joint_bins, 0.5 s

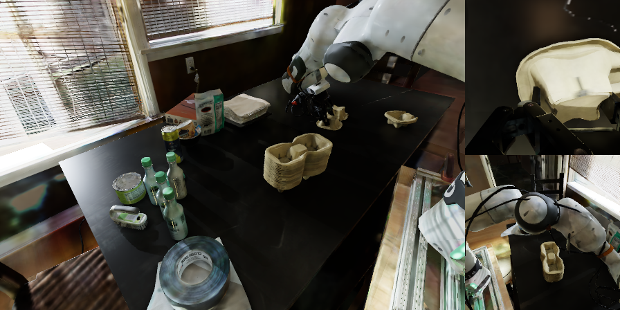R joints -14 78 -46 -68 22 116 133, 423 -537 26, -48 -17 -86, 3 -98 18, 63. Camera 199 506 540, 50 -64 -58, -80 -59 -4

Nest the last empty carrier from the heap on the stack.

139 110 118 110 128 123 120 67
